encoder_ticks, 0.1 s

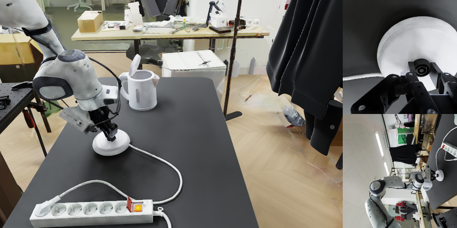R joints -22 48 15 -129 -14 181 -47, 526 16 51, 15 17 -97, -74 67 1, 28. Camera 742 -710 624, 1 84 -55, 100 -2 0
1802,2589,2224,580,1888,4112,1517,28

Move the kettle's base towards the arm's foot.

1807,2601,2217,586,1888,4119,1516,0
